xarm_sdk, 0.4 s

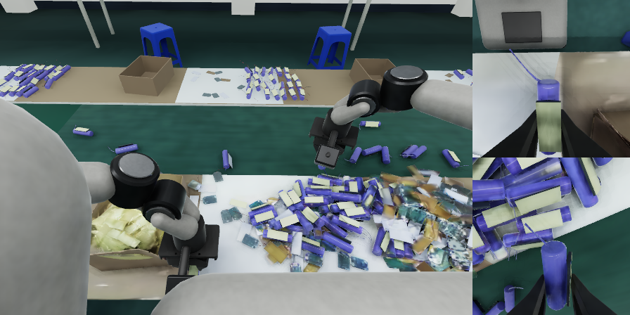R 494 -176 92, 8 -3 -100, 43 90 1, 23. L 239 140 32, -14 1 -99, 2 100 1, 19. Base. Camera 64 59 526, 70 -1 -72, -1 -100 0
right.set_servo_cartesian([493.7, -175.9, 91.6, 179.5, 4.7, 154.7])
right.set_gripper_position(214)
left.set_servo_cartesian([239.5, 139.9, 32.0, 179.5, -8.2, 179.0])
left.set_gripper_position(178)
base.move(0.0, 0.0, 0.0)

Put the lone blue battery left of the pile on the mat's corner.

right.set_servo_cartesian([403.3, -108.7, 88.1, 179.2, 4.7, 162.4])
right.set_gripper_position(166)
left.set_servo_cartesian([234.5, 137.6, 17.4, 179.9, -8.9, 178.9])
left.set_gripper_position(305)
